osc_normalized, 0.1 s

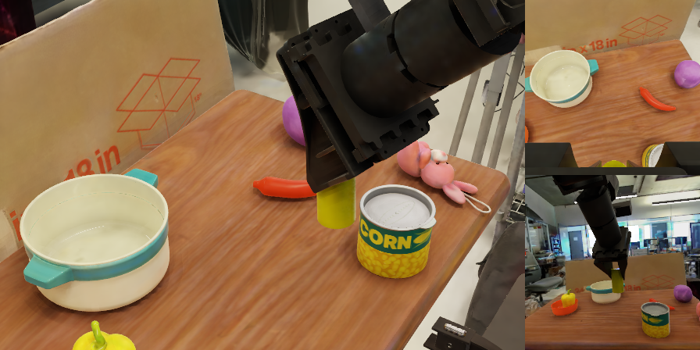R 453 -79 135, 70 -12 -71, -17 -99 0, 26. Camera 198 367 494, 48 -66 -58, -81 -58 0

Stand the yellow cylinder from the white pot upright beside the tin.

[-0.013, -0.004, -0.018, 0.000, 0.000, 0.000, 1.00]
